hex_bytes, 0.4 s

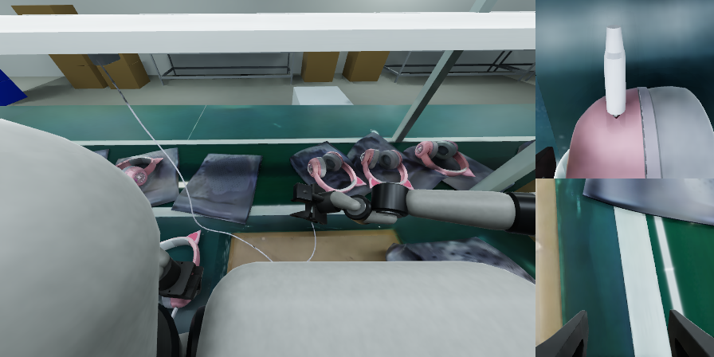R 81 442 297, -71 64 29, 11 -30 95, 44. L -218 510 97, 7 99 -7, -99 8 8, 77. Base. Camera 552, 0 72 69, 100 0 0

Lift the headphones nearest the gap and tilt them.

559A9868074E555BD77FB8697C878E7FD8518391CB800800800
